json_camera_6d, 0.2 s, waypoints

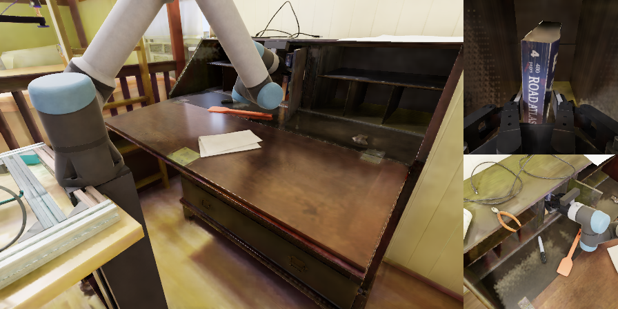R 237 -338 945, 63 -4 78, 75 31 -59, 36. Camera 272, -1 -88 -48
{"arm": {"position": [0.237, -0.338, 0.945], "rotation": [0.214, -0.951, -0.224, 0.749, 0.307, -0.587], "gripper": 0.036}}

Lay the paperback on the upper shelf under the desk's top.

{"arm": {"position": [0.237, -0.336, 0.944], "rotation": [0.228, -0.945, -0.236, 0.711, 0.327, -0.622], "gripper": 0.000}}
